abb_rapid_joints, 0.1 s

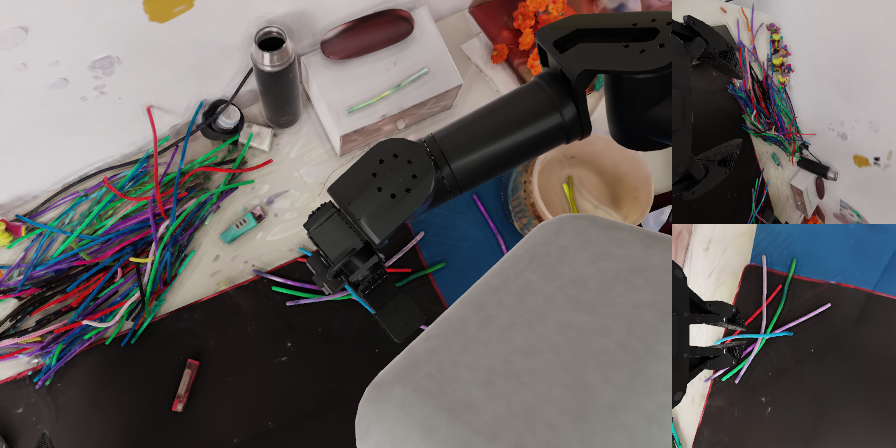R joints -70 -24 104 -105 34 -15 74, 283 2 44, 1 1 -100, -24 97 0, 18. L joints 33 8 59 -140 0 45 -77, 266 444 216, 74 -31 -60, -37 -93 1, 92. Camera 160 70 905, 23 -11 -97, -44 -90 0
T_ROB_R: MoveAbsJ [-70.2,-24.1,103.7,-105.5,33.8,-15.4,74.4], vmax, fine, tool0;
T_ROB_R: g_MoveTo 18.0;
T_ROB_L: MoveAbsJ [32.8,8.0,59.2,-139.7,-0.3,45.5,-76.5], vmax, fine, tool0;
T_ROB_L: g_MoveTo 92.4;

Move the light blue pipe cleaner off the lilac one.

T_ROB_R: MoveAbsJ [-69.3,-23.6,104.7,-104.0,35.0,-15.6,73.2], vmax, fine, tool0;
T_ROB_R: g_MoveTo 18.3;
